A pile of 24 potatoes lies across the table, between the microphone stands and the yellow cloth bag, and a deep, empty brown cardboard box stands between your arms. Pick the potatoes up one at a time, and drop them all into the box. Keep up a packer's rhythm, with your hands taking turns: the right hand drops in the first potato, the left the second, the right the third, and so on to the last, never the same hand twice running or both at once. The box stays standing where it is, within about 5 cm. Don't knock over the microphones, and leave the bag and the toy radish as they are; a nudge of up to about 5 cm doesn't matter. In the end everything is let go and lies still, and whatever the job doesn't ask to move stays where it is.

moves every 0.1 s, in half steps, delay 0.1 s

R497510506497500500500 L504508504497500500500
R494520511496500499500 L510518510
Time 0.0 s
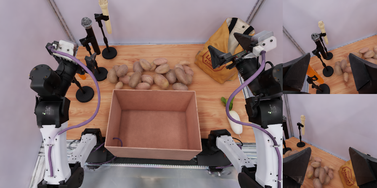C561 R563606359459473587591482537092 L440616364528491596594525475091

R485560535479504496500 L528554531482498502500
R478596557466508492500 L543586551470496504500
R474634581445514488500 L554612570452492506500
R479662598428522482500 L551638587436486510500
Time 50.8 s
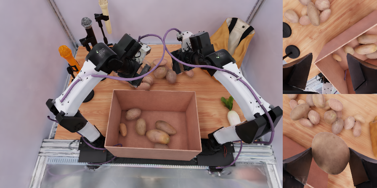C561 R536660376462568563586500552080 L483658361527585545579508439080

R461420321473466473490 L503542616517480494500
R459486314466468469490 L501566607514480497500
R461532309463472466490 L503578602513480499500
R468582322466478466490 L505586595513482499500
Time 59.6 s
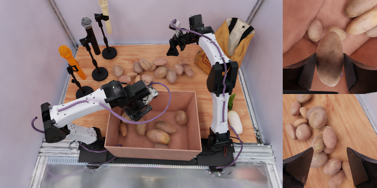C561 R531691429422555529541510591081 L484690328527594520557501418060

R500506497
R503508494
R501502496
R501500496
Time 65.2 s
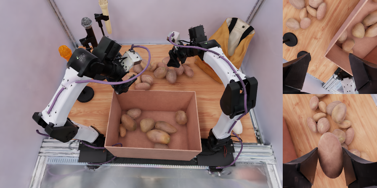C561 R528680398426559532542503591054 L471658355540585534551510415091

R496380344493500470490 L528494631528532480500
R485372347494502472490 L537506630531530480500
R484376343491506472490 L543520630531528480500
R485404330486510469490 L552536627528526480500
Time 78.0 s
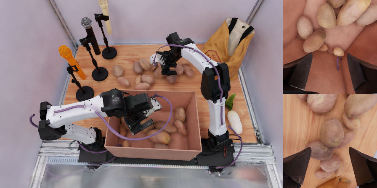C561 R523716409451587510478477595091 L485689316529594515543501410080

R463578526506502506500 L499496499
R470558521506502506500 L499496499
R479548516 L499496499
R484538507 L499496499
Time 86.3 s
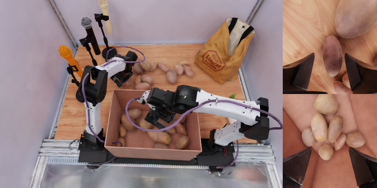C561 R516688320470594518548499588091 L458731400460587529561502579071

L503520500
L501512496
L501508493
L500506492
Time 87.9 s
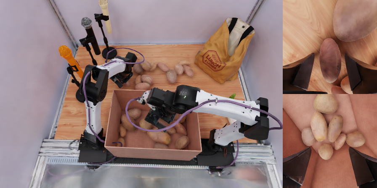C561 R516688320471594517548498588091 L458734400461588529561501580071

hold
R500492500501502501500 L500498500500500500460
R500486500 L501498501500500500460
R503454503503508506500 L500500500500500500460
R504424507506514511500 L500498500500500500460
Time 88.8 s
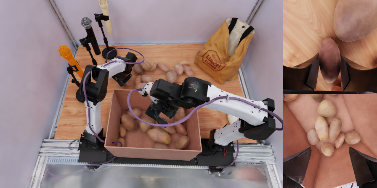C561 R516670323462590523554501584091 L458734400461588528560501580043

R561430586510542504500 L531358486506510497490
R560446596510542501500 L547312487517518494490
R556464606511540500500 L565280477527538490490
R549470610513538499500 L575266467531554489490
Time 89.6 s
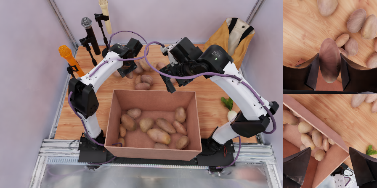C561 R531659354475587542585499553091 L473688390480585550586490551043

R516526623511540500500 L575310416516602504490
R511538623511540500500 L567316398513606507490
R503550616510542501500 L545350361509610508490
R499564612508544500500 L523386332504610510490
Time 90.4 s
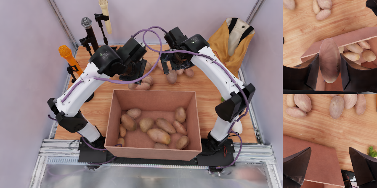C561 R534677381494589546597495523091 L486658351524585547592496460043

R496588595501540496500 L519592353487588516490
R496582592501536496500 L523616380486580514490
R496562583506532497500 L528614423490564507490
R499548575507528499500 L538598453493552499490
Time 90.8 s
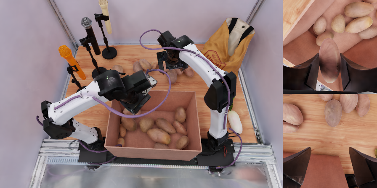C561 R532696394506592538599490506091 L483679325521595522563504423043

R503530557508522497500 L545562480499538487490
R504518541510516499500 L545536491501528482490
R506502531510512499500 L542506497503520477490
R506494525511510500500 L538490498503516477490
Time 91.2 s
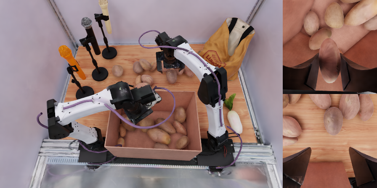C561 R532701398510593536599489501091 L485690322519597516554504416043

R507492521510510499500 L533480498504512479490
R509492520510508499500 L527480498504510482490
R509492520510508499500 L524480498504508482490
R509492520510508499500 L524480498503508483490
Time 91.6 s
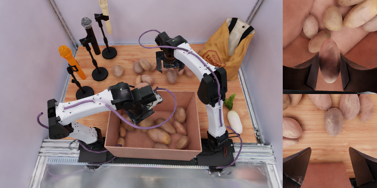C561 R532701399510592537599490500091 L486690323521596516552503414043

R507494518508506500500 L521482498503506483490
R504494513506504500500 L516488499501506490490
R501496507 L510494499500504494490
R500496503 L506498500
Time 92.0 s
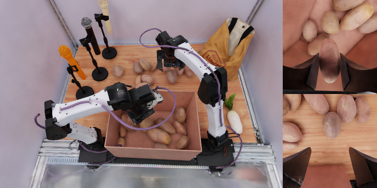C561 R533701401511591540599489497091 L488688322528595517549501413043

hold
hold
hold
hold
R504520504500500500500 L501498501501498501538
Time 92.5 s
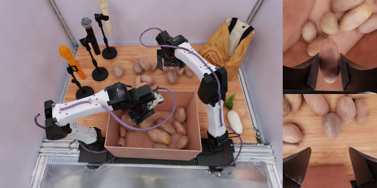C561 R533700401511591540599489496091 L489688322529594516548500412043

R507540510500502500500 L501498501501498501538
R516580518 L501498501500498500536
R524612521499504499500
R523624523
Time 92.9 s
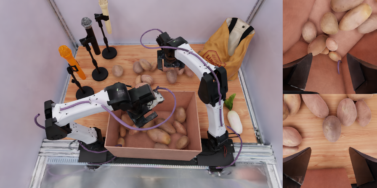C561 R535708403512591540599489494091 L489688322529594516548500412080

R516618527
R506602525
R503588523
R501568516
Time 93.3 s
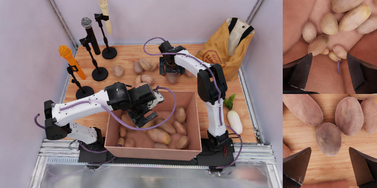C561 R537724406513591540599489492091 L489688322530594516548500412080

R503554511
R504542504
R504534499
R506528491496496499500
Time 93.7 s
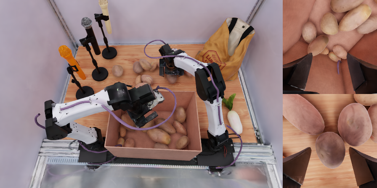C561 R537729409512590542599490492091 L489688322529594516548500413080

R506524489494496497500
R507522484494496497500
R507524484493496496500
R507522484493496496500
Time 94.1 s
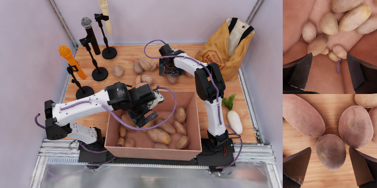C561 R537729410512589543599491492091 L489688322529594516549500413080

R506518486494496497500
R504512490
R501506493
hold
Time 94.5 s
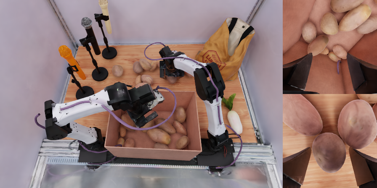C561 R538732407513590541599489493091 L489688322529594516549500413080

R496496501
R497496500
R497496500
R497496500
R497496500
R497496500
R499496499
R499496499
R497496500
R500496500500500500460 L499494501503498500511
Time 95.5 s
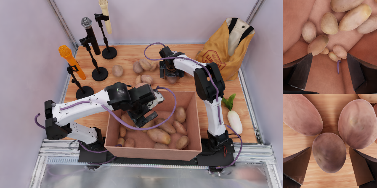C561 R538732408513590541599489494091 L489688322529594516549500413080

R500496500500500500460 L499486501503498500511
R500496500500500500460 L494452506506492497509
R500496500500500500460 L492422511508488494500
R500490500500500500460 L475400528514480491500
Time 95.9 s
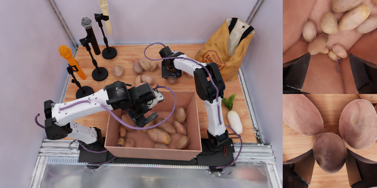C561 R538732407512590541599489494065 L489682323531593517550499414091

R501482499500500500460 L458396543516472493500
R499446493 L440410567517466497500
R497412489 L430418585520460497500
R490358473506496503490 L431436604521458498500
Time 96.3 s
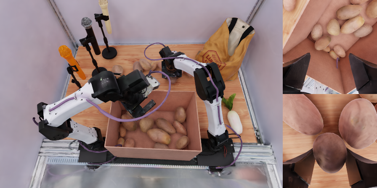C561 R538732406513591539599488494065 L486667328536589527560500420091

R479308468518490507490 L435448611523460500500
R471274452528480514490 L444462622525462500500
R462260439534472517490 L450470628527462498500
R457272427534462517490 L455482633528462497500
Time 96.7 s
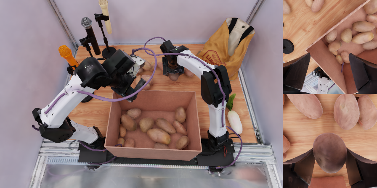C561 R537712401510590543600491498065 L477659344529586542577504437091

R459292417528458514490 L463484640532460493500
R460310410521454510490 L467496644535460490500
R461318405517450508490 L467514644534458491500
R463324393513446507490 L467540639532456493500
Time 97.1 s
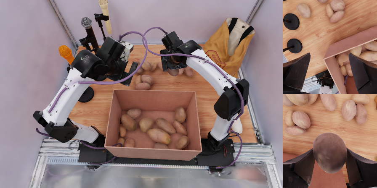C561 R531682389493583555599497516065 L469659362521580556590508456091

R465330379510444504490 L465550635534456491500
R467358352504442501490 L468562629534456491500
R465384330497442500490 L465562626537454489500
R469444309489442494490 L468560623538452487500
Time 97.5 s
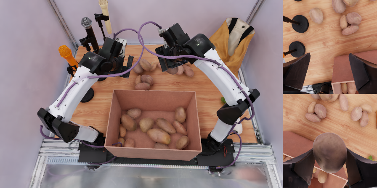C561 R522657370474580554589498545065 L463672380507575566597510478091

R472484304484446493490 L467562622538452487500
R482536311482450490490 L468566620535454487500
R485568322480454486490 L465574618534456489500
R499602361482462485490 L464576613530458490500
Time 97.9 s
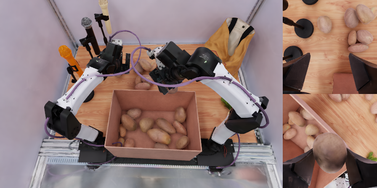C561 R518660339467587536571497571065 L458686394495569572600508499091

R505620395484468485490 L464574608530462490500
R510622448487478490490 L468562595527466493500
R506608483493484496490 L471554584525472494500
R487570504497488506490 L478532562523478494500
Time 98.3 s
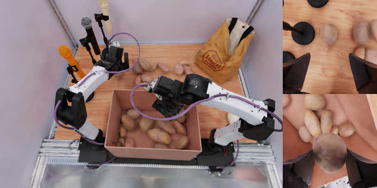C561 R524679324477595523559495580065 L454699405487566574599506513091

R477544511500490508490 L479520547520484497500
R472514511501492513490 L482506530517488497500
R475500509504494513490 L483500520514490500500
R480494506503496511490 L485500513511490500500
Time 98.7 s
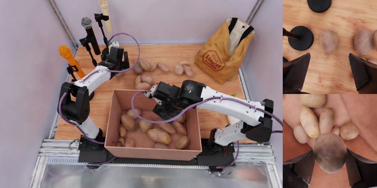C561 R524688325477595520556496582065 L454702411484562577598503517091

R486494506503498508490 L483502509507492501500
R489494503501498507490 L483504506507492501500
R489494503501498507490 L484506504506492503500
R492494503501498507490 L486506503504492501500
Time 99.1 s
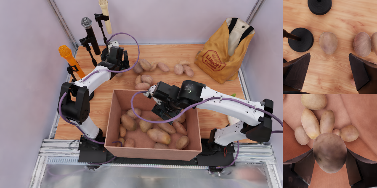C561 R523688325475595520556497583065 L453702412484560578598502519091

R494494503 L490500504504494501500
R496496501 L496498504
R499498501
hold
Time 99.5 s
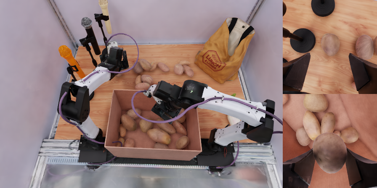C561 R522687325473594521555498583065 L452702412481558579598503522091

hold
L501504499
L501504499
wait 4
R500502500499500499525 L500520506497500500500
R500502500499500499525 L499538513496498499500
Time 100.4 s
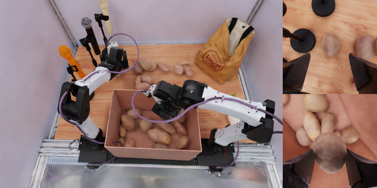C561 R522687325472594521555498583065 L451703413480558579597503522091

R500502500499500499524 L494572528494498500500
L489596540494496497500
L489600545
L492592548
